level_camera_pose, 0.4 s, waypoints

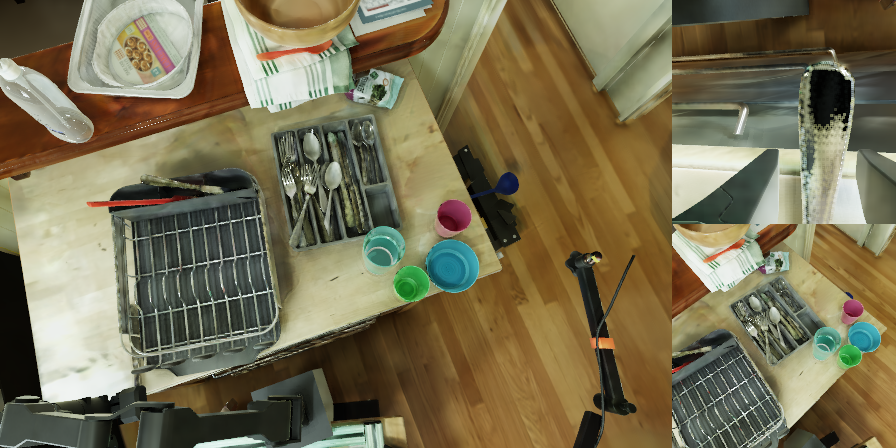R -420 1046 -82, 31 95 3, -93 31 -22, 25. Camera 1086, 0 96 29, 100 0 0
R395762230531595503407531478025

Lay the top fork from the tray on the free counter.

R386736230501599488400502507023
